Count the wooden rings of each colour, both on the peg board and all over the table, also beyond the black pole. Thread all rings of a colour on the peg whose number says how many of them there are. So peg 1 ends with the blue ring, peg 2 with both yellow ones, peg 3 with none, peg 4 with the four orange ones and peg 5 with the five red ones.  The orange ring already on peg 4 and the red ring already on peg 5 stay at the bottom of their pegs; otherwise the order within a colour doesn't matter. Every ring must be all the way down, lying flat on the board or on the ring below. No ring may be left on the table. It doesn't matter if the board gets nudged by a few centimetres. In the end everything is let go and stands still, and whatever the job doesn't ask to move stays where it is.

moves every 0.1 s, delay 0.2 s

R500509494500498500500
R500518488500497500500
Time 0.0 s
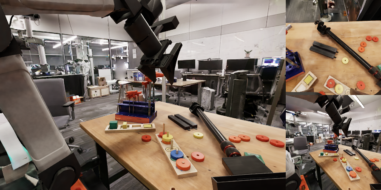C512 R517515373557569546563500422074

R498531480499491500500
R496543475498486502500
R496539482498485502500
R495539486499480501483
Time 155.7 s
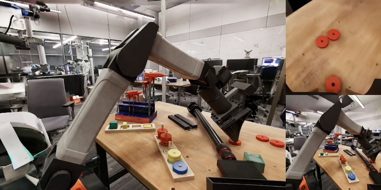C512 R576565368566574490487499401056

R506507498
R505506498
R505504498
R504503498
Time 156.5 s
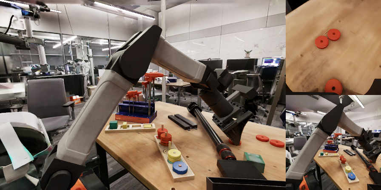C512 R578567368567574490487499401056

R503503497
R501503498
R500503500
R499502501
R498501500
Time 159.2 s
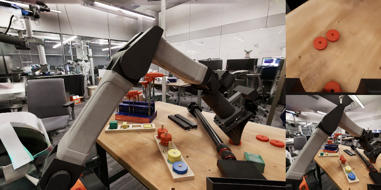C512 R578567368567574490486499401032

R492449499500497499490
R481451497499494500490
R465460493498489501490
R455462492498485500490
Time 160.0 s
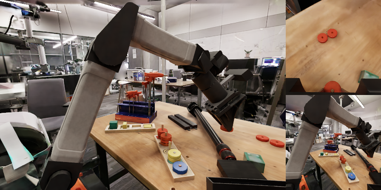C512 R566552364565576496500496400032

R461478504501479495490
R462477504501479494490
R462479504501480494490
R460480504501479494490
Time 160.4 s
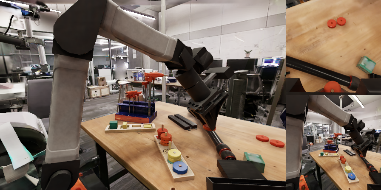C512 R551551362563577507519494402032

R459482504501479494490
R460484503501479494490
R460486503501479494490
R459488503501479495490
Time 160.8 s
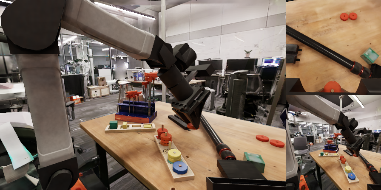C512 R535548361561576520539492408032

R462490502501481495490
R465492502501482496490
R469494501500485497490
R473496501500487498490
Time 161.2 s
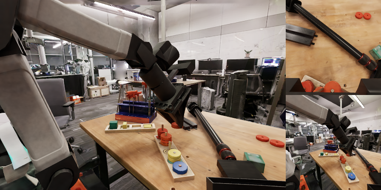C512 R525547361559575530553491416032

R479497501499490498490
R486503501500494500490
R490507501500498501490
R493508501
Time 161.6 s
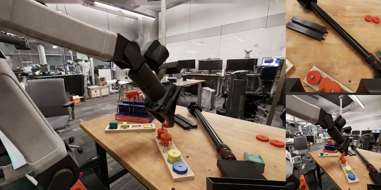C512 R518547362557573537563490423032

R496504503502500500490
R499502504503501499490
R502502506504502499490
R502503506505502499490
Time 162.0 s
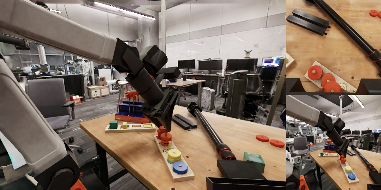C512 R516550361555575536564491424032

R502503507505503499490
R502502506504502500490
R502499505504502500490
R502498505503502500490
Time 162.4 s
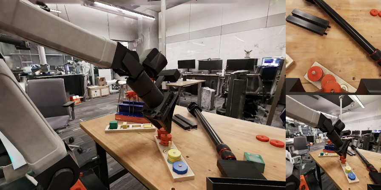C512 R516552361555575537563492423032

R501498504503502500490
R501498504503502500490
R501498504
R501498503
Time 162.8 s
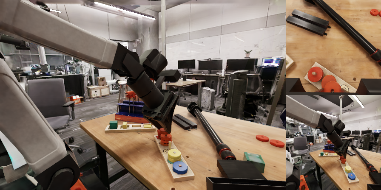C512 R517552362555574538563493422032

R500499502
hold
hold
hold
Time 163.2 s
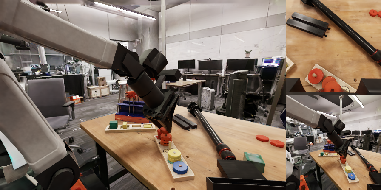C512 R517552362556573538561494421032

hold
R500502501
R500502502501502501490
R501503503502503502490
R501505503502504502490
R502505502502504502490
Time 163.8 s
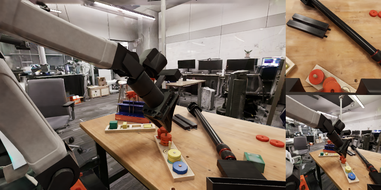C512 R517552363556573539561495421032

R502505502503504502490
R501503501502503501490
R501503500
R501502499
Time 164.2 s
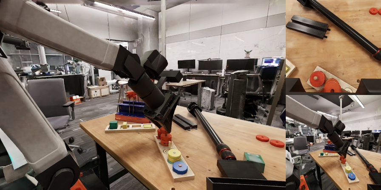C512 R517553364556573539558498419032

hold
hold
hold
hold
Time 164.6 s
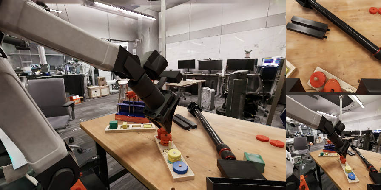C512 R517553364556573539558499418032

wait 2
R500501499500501501490
R500502500
R500503500
R500503500499501501490
R500503500
R500502500
R500502499499500501490
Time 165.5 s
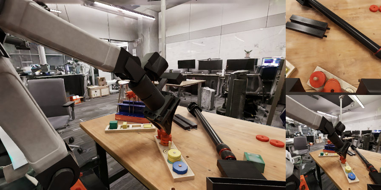C512 R517554364556574539557500418032

R500503499
R499504499499500502490
R499505498
R498504498
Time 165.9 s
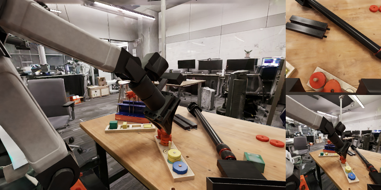C512 R517555365556573539557500418032

R498502499
R498502499
R498502499
R498502499
R498501499
R498501499
R498501499
R498501499
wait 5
R499501499
R500501500499500501490
R500502500
R500502499
hold
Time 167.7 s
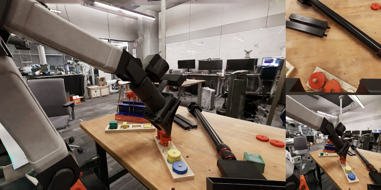C512 R517556365555574538557500418032

hold
R500500500499500500515
R500500500499500500515
R500500500499500500514
hold
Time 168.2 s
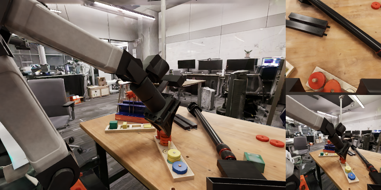C512 R517556365554575538557500418046

R502498500
R502498500
R502498500
R502498501
R502498501
R502498501
R502498501
R502498501
R502498501
R502498501
R502498501
R502498501
R502498501
R502498501
R502498501
R502498501
R502497501
R502485500
R502472500
R510462501501503499500
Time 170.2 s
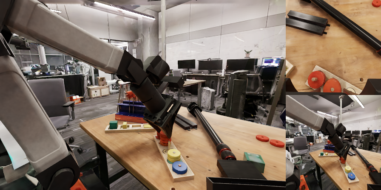C512 R517556364554576538557500418046

R516460499500505500500
R525477497499509501500
R532496493498512502500
R534510492498514503500
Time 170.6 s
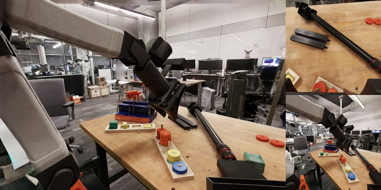C512 R523542368559570540556500417046

R523511493498511503500
R529503497501511500500
R537496500503512496500
R547495501503514495500
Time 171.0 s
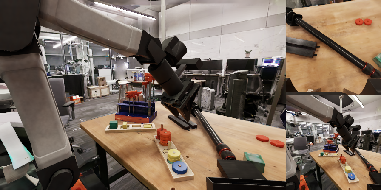C512 R532544367560574532547499412046

R537496501503512495500
R537497501503512495500
R540497501503512494500
R549497502503514494500
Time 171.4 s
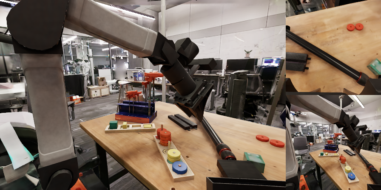C512 R544545367565572525537499407046

R539498501502511494500
R538499500502512495500
R539499500502512495500
R548499502503514494500
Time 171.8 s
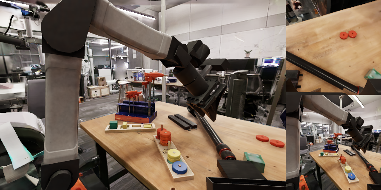C512 R555545368569570520529499404046

R537501499502511495500
R536503498502511495500
R538503499502512495500
R547504501502513495500
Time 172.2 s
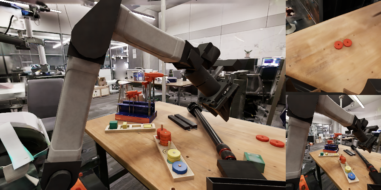C512 R568546370573567513519498402046

R536503499502511496500
R535507498501511496500
R535509498501511497500
R544511500501512496500
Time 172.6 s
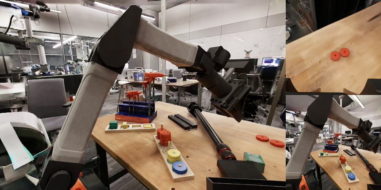C512 R579548371577564507510499401046

R531512497500510498500
R525517494499509500500
R522519494499508501500
R524519497500507501500
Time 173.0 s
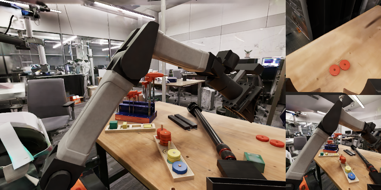C512 R592550373580560501502500400046

R519522495499506502500
R513522493498506503500
R505519492498505504500
R503517493498504504500
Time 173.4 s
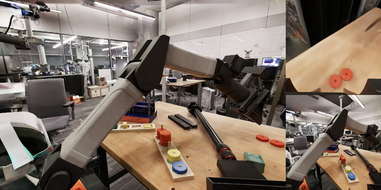C512 R600553374582557498497501400046

R501517493499503504500
R502518493499502504500
R502521493499502504500
R503521493499502504500
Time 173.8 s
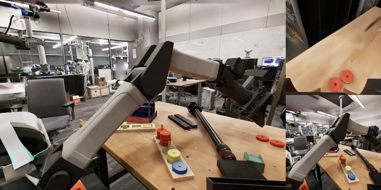C512 R602554374582557497496500400046

R504520494499502503500
R503517495499502503500
R502513496
R501510496
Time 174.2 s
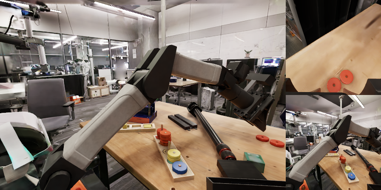C512 R603558373581558496495499400046

R499509495
R498509495
R498510495499501503500
R498510495
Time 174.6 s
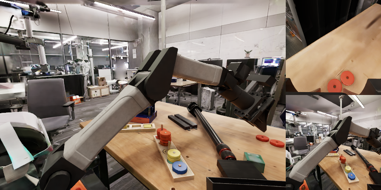C512 R604558374581558496495500400046

R498509495
R498507496
R498503499
hold
hold
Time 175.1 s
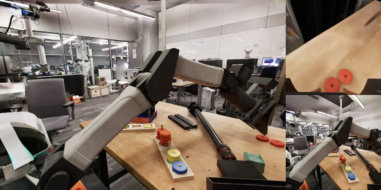C512 R603560372580560495494499400046

hold
R501503501500500500506
R503507501500500500506
R505510501
R506511501
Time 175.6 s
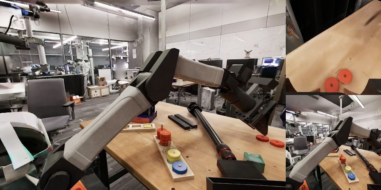C512 R603561372580560494494499400052

R507507501
R508502501
R510498501502500496500
R510496501502500496500
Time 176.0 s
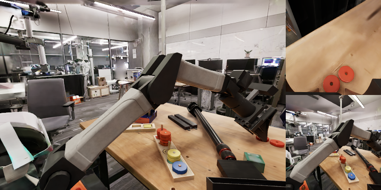C512 R603566372578562494494497400052

R511497501502500496500
R511497502502500496500
R511498502502500496500
R510498501502500496500
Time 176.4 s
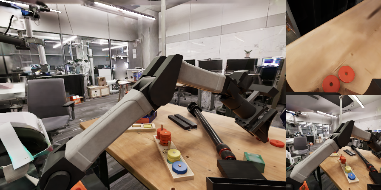C512 R604567372578562493494497400052

R509498501502500496500
R509498501502500496500
R509498501502500496500
R509498501502500496500
R509498501502500496500
R507498501502500497500
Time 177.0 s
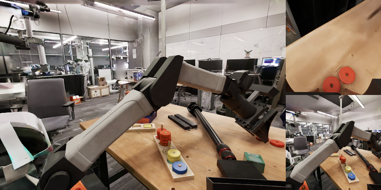C512 R604567372578562493494497400052

R505498501
R503498501
R501498502
R500498502
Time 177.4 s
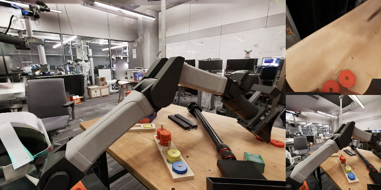C512 R606567372580560494493499400052

R500498502
R500498502
R500498502
R499499502
R499499501
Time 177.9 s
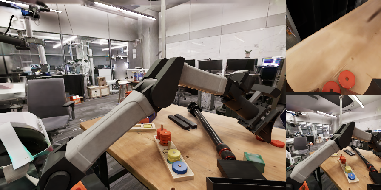C512 R607567372580560494493499400052

R498500501
R498500501
hold
hold
hold
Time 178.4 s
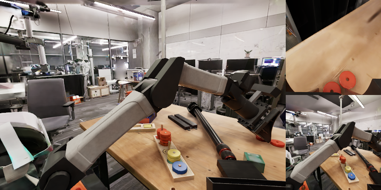C512 R607567372580560494493499400052

R499500500499500500460
R499500500499500500460
R499500500499500500461
R499500500499500500468
R499500499499500500468
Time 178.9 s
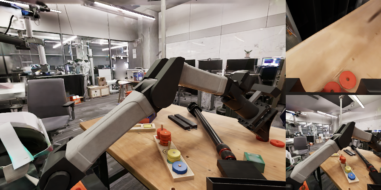C512 R607567372580560495494500400032

R499500499499500500468
hold
hold
hold
R499500498
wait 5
R498500499
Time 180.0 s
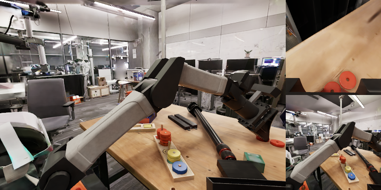C512 R607567372580559494493500400032

R498501499
R498501499
R498501498
R493488498
R488475497499499501490
R470462496499495501490
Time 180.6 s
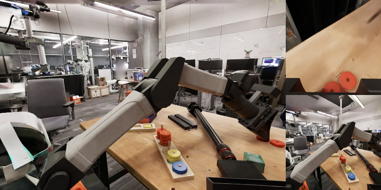C512 R607567372581559494493499400032

R457449495499491500490
R453445499501488498490
R462442509503486493490
R467450515505485492490
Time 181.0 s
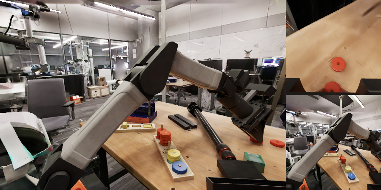C512 R595564367576565493496494400032

R482464519505487492490
R482471519505487493490
R479472517505486493490
R468470515504485493490
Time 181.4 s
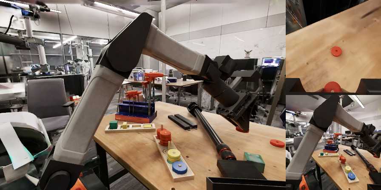C512 R582554366576565501507493401032

R480466516505487492490
R482462519506487490490
R480464519507486490490
R468471516505484492490
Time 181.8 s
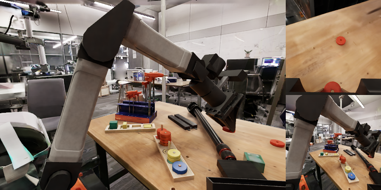C512 R570552366575565509518492402032

R478474516505487493490
R479472518506486492490
R477473518506485492490
R466476515505484493490
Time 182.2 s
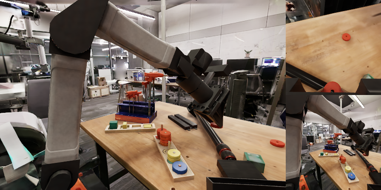C512 R559549366574565515528491404032

R477476516505487494490
R477475517505486493490
R474478516504486494490
R462482514503484495490
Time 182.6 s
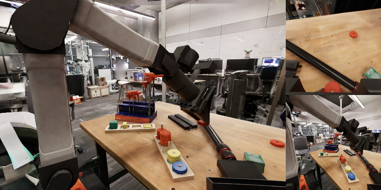C512 R549547366573564524538491408032

R473482515504486495490
R472483514504486496490
R468487512503486497490
R458490511502484498490
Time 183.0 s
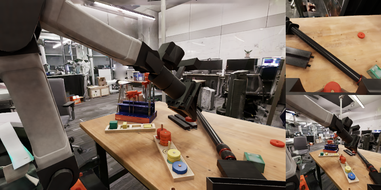C512 R538544368572561534549490414032

R468489512502486498490
R468490511502486498490
R468493510501487499490
R466497509501487500490
